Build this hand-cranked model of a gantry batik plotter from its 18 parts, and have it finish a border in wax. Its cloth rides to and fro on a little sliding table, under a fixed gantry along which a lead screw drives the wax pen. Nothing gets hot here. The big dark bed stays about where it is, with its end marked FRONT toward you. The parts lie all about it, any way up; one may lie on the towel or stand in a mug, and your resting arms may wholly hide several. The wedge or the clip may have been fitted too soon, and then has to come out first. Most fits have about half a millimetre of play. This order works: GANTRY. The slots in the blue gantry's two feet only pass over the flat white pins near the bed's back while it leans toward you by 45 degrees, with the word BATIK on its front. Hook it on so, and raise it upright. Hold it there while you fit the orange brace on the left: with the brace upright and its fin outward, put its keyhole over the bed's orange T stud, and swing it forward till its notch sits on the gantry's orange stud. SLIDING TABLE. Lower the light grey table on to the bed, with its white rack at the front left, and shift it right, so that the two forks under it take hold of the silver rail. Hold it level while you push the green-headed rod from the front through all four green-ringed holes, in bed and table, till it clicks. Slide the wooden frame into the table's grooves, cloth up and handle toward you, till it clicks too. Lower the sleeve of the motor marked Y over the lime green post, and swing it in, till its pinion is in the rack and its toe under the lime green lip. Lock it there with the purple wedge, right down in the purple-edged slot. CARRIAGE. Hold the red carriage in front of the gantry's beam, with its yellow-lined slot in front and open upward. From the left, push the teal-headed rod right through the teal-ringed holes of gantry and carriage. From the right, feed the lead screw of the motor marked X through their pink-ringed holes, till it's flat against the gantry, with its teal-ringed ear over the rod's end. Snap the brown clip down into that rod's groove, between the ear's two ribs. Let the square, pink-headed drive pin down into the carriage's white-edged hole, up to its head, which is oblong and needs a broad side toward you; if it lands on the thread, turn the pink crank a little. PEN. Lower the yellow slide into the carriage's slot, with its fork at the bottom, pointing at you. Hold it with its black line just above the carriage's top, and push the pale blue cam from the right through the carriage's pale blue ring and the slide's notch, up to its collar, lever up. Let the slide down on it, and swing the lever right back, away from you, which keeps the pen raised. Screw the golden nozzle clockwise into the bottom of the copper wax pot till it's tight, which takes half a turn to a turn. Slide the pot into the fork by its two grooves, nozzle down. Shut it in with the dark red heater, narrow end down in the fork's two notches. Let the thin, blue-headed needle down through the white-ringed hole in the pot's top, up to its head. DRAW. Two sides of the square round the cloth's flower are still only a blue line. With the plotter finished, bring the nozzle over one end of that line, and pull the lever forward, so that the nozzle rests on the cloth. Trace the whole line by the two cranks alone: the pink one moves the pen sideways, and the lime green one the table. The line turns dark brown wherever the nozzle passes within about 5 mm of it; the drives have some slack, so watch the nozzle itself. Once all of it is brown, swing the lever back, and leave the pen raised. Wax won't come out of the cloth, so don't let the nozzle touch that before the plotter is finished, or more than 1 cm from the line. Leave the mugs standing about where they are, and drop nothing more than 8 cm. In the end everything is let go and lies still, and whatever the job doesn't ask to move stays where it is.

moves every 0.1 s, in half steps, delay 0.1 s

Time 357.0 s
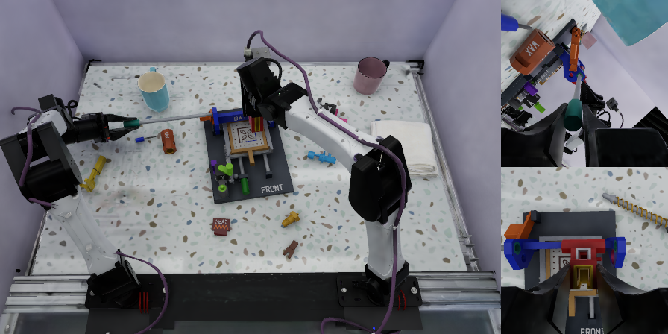C561 R503695407486567573598501517032 L422708400579539547491432573018

L500494500
L500496500
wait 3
L502494501502500501490
L504490502504500502490
L506490502
